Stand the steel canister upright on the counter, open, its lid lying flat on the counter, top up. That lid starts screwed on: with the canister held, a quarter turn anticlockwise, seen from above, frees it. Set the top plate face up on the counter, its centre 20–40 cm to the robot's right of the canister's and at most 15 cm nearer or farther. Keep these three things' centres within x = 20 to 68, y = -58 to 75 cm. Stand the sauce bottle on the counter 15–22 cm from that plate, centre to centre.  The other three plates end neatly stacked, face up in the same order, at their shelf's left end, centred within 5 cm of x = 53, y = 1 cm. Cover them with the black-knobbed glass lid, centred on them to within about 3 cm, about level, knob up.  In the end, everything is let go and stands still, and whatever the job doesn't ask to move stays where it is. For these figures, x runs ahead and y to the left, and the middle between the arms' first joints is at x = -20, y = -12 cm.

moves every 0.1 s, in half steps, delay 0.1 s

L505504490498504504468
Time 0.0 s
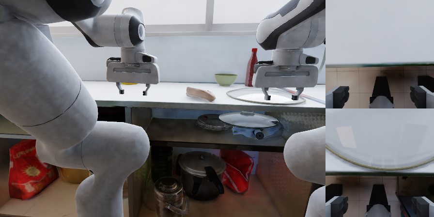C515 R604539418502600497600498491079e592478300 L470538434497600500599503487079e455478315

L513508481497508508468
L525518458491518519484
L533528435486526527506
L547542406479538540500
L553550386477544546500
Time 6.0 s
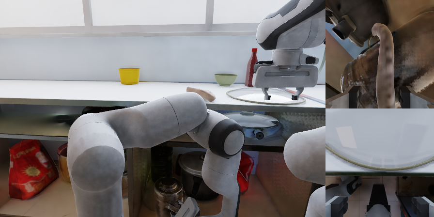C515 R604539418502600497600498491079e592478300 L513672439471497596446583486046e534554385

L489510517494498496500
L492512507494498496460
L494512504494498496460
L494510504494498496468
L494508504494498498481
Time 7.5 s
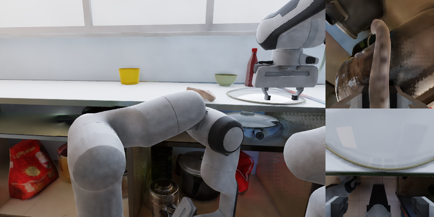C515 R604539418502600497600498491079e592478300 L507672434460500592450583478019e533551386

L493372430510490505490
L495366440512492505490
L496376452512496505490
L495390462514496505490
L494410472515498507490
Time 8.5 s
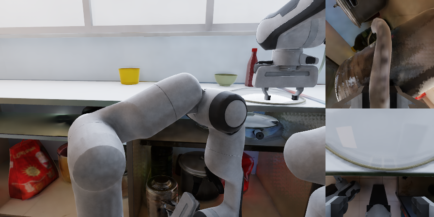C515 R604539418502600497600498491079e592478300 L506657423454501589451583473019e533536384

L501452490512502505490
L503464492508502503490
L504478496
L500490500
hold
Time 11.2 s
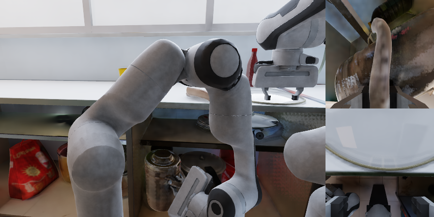C515 R604539418502600497600498491079e592478300 L509615410439488578452584475019e522505375

L466296448500472504490
L450300450500468504490
L438302451500466502490
L433302459498470500490
L431302467498472500490
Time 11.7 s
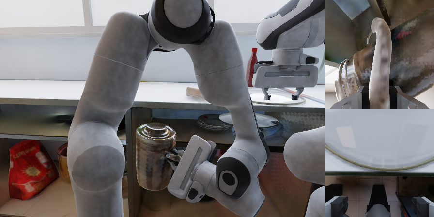C515 R604539418502600497600498491079e592478300 L504581400424484563456584468019e501482364

L436300481498480498490
L439300489498484498490
L446300496498492496490
L450300502498496496490
L455298510
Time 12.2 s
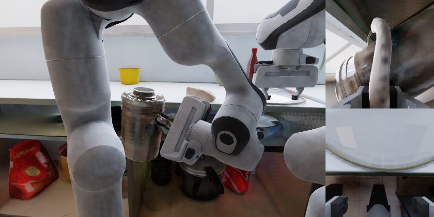C515 R604539418502600497600498491079e592478300 L496548397416483551460583462019e471470350

L459296515
L457302519500506498490
L456308523500508498490
L451330538498512498490
L450348548498516498490
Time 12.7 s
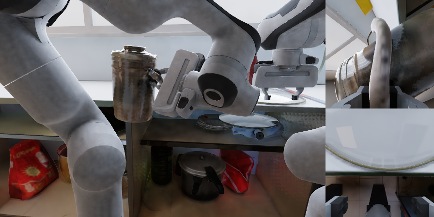C515 R604539418502600497600498491079e592478300 L490514401415484551462584461019e442473337

L441378571496524498490
L439402591496534498490
L427440618494546498490
L418466633494556498490
L411488641494562498490
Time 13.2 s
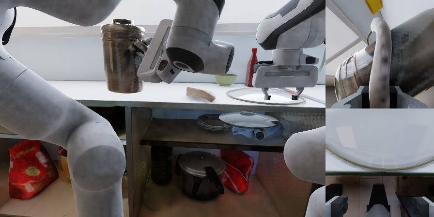C515 R604539418502600497600498491079e592478300 L478495417420489560461584463019e420483331

L407498644494566496490
L409502641496564498490
L410500637496562498490
L422500628500552500490
L433500622502544504490
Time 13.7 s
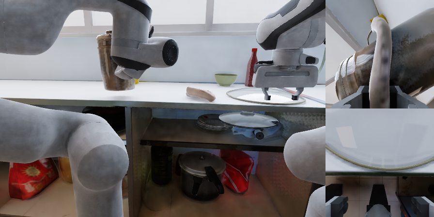C515 R604539418502600497600498491079e592478300 L459499447443499582457585471019e399502326

L451498614504532506490
L463494613507524508490
L478490602507516510490
L489486593509514511490e521446544
L506488574509512509490
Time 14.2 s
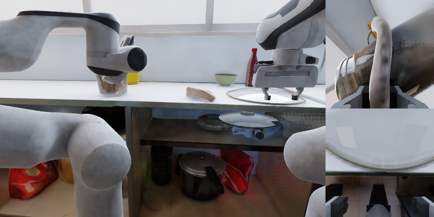C515 R604539418502600497600498491079e592478300 L444505466453502588455586474019e394508327

L516494557507512510490
L523502540507512508490
L526510528504512506490
L526508520504514506490
L525504516502514504490
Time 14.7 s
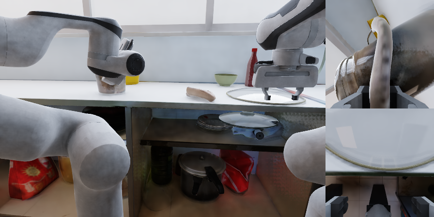C515 R604539418502600497600498491079e592478300 L442507473452498588454585477019e396503332

L523502512500512504490
L525500512500512504490
L525500512500512504490
L525500512500512504490
L523500510500512504490
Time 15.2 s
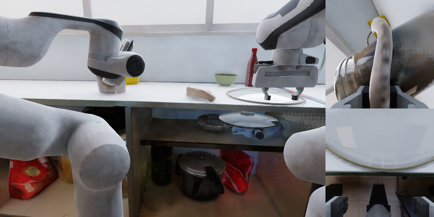C515 R604539418502600497600498491079e592478300 L443507473454498589453585478019e396503332

L517498509500508504490
L510498505
L506498504
hold
hold
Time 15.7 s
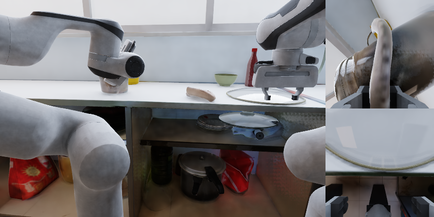C515 R604539418502600497600498491079e592478300 L445507475457497590451585480019e397502333

hold
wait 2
L498500498500500498514
L498500498500500498512
L498500498500500498512
hold
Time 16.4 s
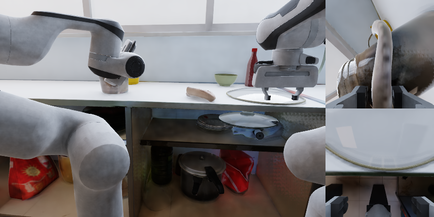C515 R604539418502600497600498491079e592478300 L446507475458497591450584480031e397502333

hold
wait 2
L498500498500500500511
L498500498500500500511
L498500498500500500508
hold
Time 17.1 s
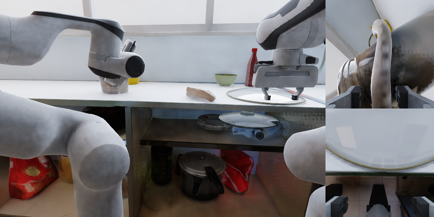C515 R604539418502600497600498491079e592478300 L445507475458497591451585480042e397502333

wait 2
L507498483498500498500
L514496469494500498500
R489494493502502500464 L527492440490500495500
R479488486506506500464 L539488413483500493500
R453474467510512501479 L543488412488494479500
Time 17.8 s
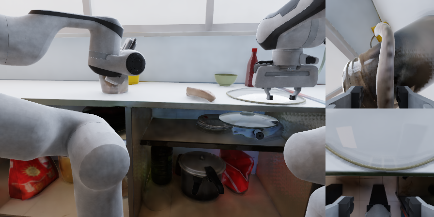C515 R604539418502600498600498491053e591478299 L448506472459500591453586479042e396503332

R430462451516518501500 L542488421495488466500e502512470
R400448425522526502509 L538492447508482445500e504492506
R380440407526532502500 L540496471517476429500
R364438400530538504500 L543498491522472418500
R358442401533544506500 L548496502523470412500
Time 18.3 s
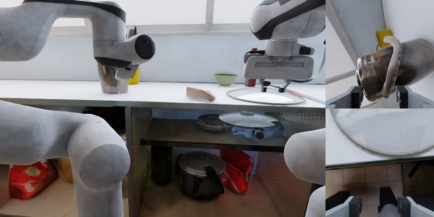C515 R590530411501600509598500478043e589486288 L455502461456511589482596480042e396504329

R353458421535552507500 L549488510523470412500
R351474439533558511500 L547482512523472412500
R344498474533568517500 L537478515517476412500e522460552
R336514505534576521500 L527474516513480413500e513474539
R332526537534582525500 L509468517507488413500
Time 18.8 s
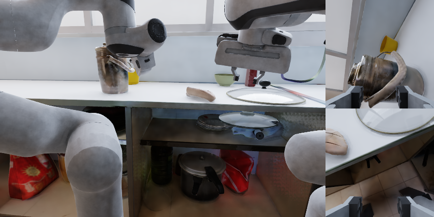C515 R560521400501596529585514449043e583503272 L463500463456525586541591495042e395502341

R334532557534584527500 L502464520503496411500
R341528576532572524500 L488458523497512408500
R344520590532558522500 L474456526491524406500
R354510614527526514500 L460454527489536405500e430616533
R360506631525498508500 L454452526487542405500e431628539
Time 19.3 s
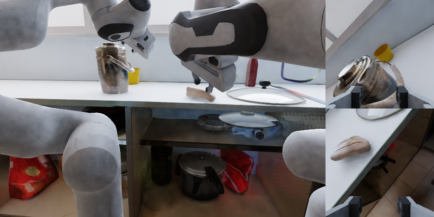C515 R529527409505587549553539425043e567508274 L461492468476542587583556496042e391507345

R370500655518464499500 L456452523483546415500
R377498670513440491500 L460452523480548423500
R382496682509422485500 L474458522474548444460
R384496687507412481500 L484462521467548460460e493524567
R384494689505408482500 L494468521459548485473e511474565
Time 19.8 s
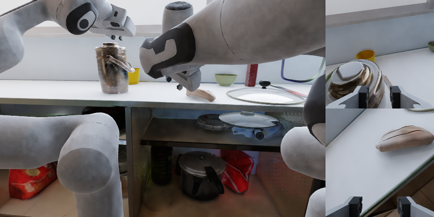C515 R508528434499577563573544448043e553498293 L449483473521552582595508470016e382525352

R382492690506404479500 L497472518452546506495
R385486675505410492500 L501474514444544532500
R392478657504416502500 L509472515440546549500
R420466608503438510500 L517468509455534544500
R432454583502450524500 L519464509454534550500
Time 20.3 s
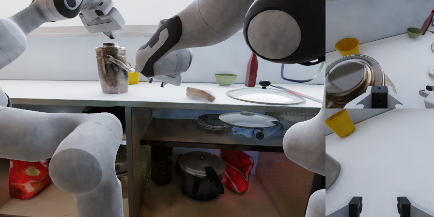C515 R490531465479577560594532492043e553482330 L445482477539574555583498444000e385520365

R435452565501456534500 L514468505448538556500
R434458551496462548500 L504472504442542561500
R441460547491468559500 L504464504442542561500
R451458536487476571500 L508458501448538554500
R454456526482482582500 L510452495454534550500
